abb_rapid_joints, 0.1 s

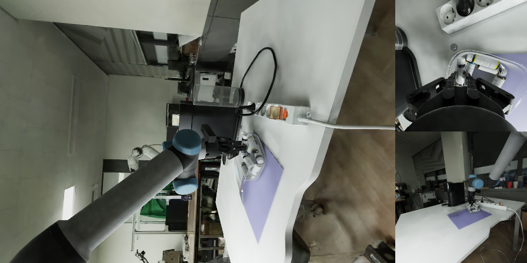R joints -199 -50 94 -145 -86 72, 714 -90 54, 21 0 -98, -98 2 -21, 22. Camera 50 -483 309, 88 45 -11, -7 -9 -99
MoveAbsJ [-199.2,-50.1,93.6,-144.8,-86.2,72.0], vmax, fine, tool0;
g_MoveTo 22.3;

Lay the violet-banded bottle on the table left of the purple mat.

MoveAbsJ [-199.2,-51.1,93.3,-143.6,-86.2,72.0], vmax, fine, tool0;
g_MoveTo 0.0;
